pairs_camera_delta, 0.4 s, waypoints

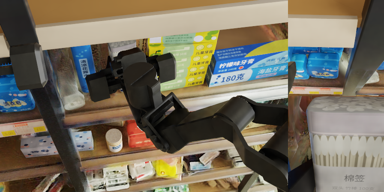R -47 -85 790, -31 -67 67, 95 -28 17, 53. L -242 -51 566, -12 -29 95, 99 -14 8, 85. Camera 731, 0 -55 -84

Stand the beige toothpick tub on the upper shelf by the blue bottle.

R: position x=+0 y=+2 z=+1 rotation rx=-0.4 ry=+0.0 rz=+0.0 grip=+11 | L: position x=+0 y=+0 z=+0 rotation rx=+0.1 ry=+0.0 rz=+0.0
